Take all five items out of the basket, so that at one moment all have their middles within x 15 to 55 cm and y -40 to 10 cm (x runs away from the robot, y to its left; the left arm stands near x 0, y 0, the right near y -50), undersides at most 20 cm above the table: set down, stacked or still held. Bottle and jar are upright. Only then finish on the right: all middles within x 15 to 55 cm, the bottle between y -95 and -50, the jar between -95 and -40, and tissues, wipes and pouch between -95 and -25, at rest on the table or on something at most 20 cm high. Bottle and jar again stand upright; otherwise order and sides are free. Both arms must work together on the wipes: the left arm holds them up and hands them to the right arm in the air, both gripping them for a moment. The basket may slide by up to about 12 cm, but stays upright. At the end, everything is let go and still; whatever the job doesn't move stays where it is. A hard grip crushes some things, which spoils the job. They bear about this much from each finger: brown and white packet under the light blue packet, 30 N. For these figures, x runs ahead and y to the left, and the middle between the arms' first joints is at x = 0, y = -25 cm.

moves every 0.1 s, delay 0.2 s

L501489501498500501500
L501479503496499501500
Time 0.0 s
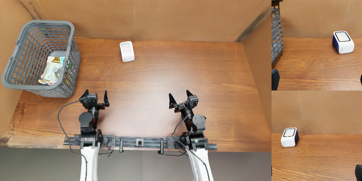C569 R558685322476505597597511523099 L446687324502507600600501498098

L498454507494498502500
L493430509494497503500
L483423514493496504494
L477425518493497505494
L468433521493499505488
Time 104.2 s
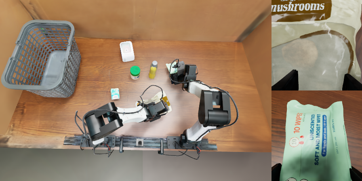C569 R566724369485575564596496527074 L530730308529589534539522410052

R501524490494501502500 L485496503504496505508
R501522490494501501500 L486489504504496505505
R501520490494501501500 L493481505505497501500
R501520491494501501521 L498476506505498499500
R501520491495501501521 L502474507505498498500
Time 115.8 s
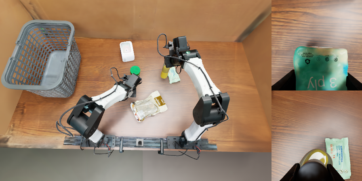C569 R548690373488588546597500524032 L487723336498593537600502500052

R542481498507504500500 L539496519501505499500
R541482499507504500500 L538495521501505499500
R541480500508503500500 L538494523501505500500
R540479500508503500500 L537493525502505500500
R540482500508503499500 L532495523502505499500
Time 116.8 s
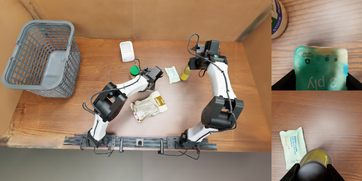C569 R585692370496587549600501505032 L518724351504592538599501487052

R515495501506499499500 L509510509501504500500
R510497503506499499500 L507503508502503499500
R509499503506499499500 L507502507502503499500
R509500502505500499500 L505503506
R507496502504499499500 L504503505
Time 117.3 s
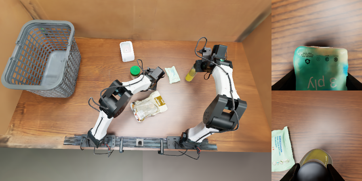C569 R594696370497586552600501503032 L521731353504593538599502485052

R505495503504499499500 L504502504
R504496504505499499500 L504501504
R503499504504499499500 L504501504
R503500503503500499500 L503501503
R503498504504500499500 L503501503
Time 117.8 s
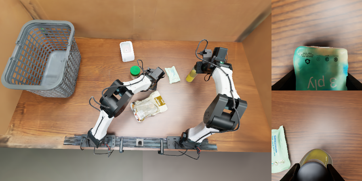C569 R595699369498585552600501503032 L522732354504592538599502485052

R503500503503500499500 L503500503
R503500501 L502500503500502500522
R503500500 L502500503500502500522
R503500500 L503500503501502500513
R503500500 L503499503
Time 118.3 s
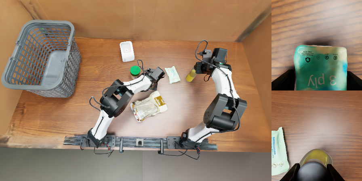C569 R596700370498584554600501503032 L522732354504592538599502485060

R503500500 L502498502
R503500499 L502498502
R502500499501500499526 L501499502
R502500499500500499526 L501499501
R502498499500500499515
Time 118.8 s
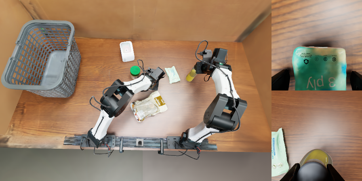C569 R596700370498584555600501503037 L522733354505592539599502483073

R501495501
R501495502
R501495502
R501495502
R500494502
R500495502
R500495502
R500494502
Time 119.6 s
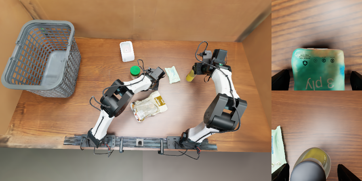C569 R596701369498584554600500503057 L522732354505592539599502483073

R500494502
R500494502
R500496502
R500497501
R500498501
R500498501
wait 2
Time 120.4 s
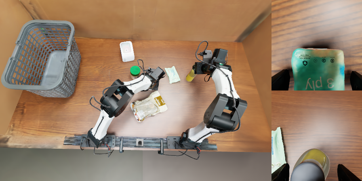C569 R597700370498584555600500503057 L522732354505592539599502483073

hold
R500489496 L500489498
R500478493 L499479496
R497465481501497500500 L500457498498498499500
R495457472501493499500 L504433504500495496500
R484471470501489499507 L510421515503493491500
R475486477501486499507 L510423520503491489500
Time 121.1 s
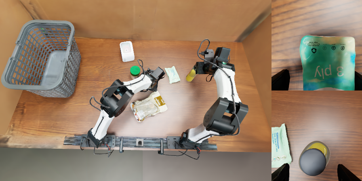C569 R595693365498585552600500504057 L520731351499594533598507483073

R467505477498485500500 L507433518501490490500
R457520479494486501507 L498442515499488491508
R449526483493486502507 L491450512498487492508
R449525487494488502500 L488458508496487493500
R452524490494491502507 L480469499497488494505
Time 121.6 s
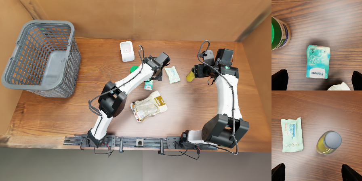C569 R589684357494583555599496516067 L523706356503594534600500491077

R454522494495493501507 L474478491498489495505
R456521497495495501500 L466481481498490497500
R457523497495497501507 L462477475500492497505
R458525499494498501507 L461478472502493497505
R458528499493498500500 L462484472503494498500
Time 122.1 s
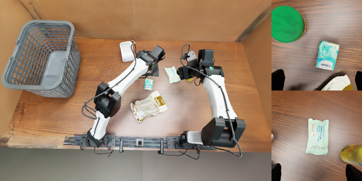C569 R568686356485584552594497533076 L514697356501596530600498505085

R459530501492498500506 L462491472503495500506
R459530504493498500506 L462495472503495501506
R459525506494499500500 L461496473503496501500
R458521508496499500500 L460497473504496502500
R457517511497499500500 L460498473504497502500
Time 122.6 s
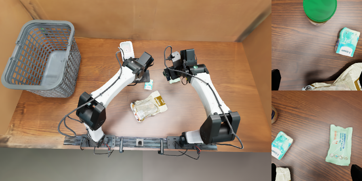C569 R549691357480586547591498541088 L499694344500595531599497510095

R457518511497499499500 L461500472504498503500
R457519511497499499500 L461502472504499503500
R457521510497499499500 L462503472504499504500
R458521511497499500500 L462504472504499504500
R458522511497499500500 L466504476504500504500
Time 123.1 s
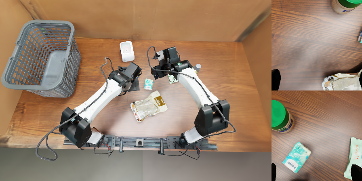C569 R533694361478586545589499546088 L486695333497594534599498513095

R458523511497499499500 L470504479504500503500
R460524510497499499500 L474503482503501503500
R470522507497500499500 L481502487502500503500
R477523506497500499500 L488500494
R480523506 L492500497
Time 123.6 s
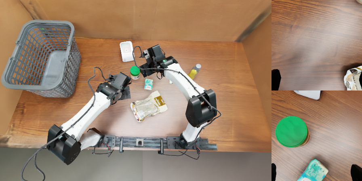C569 R516697365476587543586499551088 L473698324495593537599500514095

R480525506 L493500497
R481525504497500499500 L493500497
R484524503497500499500 L493500498
R486521503 L495499499
R487521503 L497499499
